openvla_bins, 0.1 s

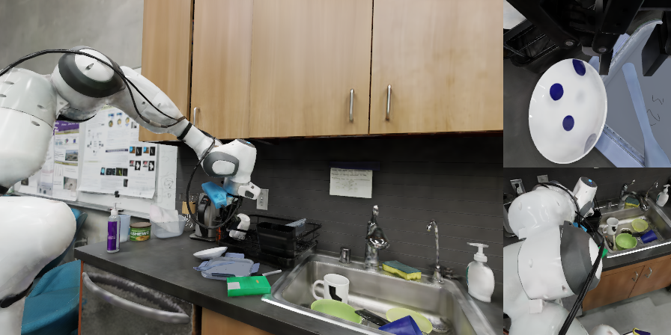R -99 233 906, -24 92 31, 48 39 -78, 30. Camera 504, 4 -100 0

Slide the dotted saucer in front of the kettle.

125 135 130 133 128 127 86
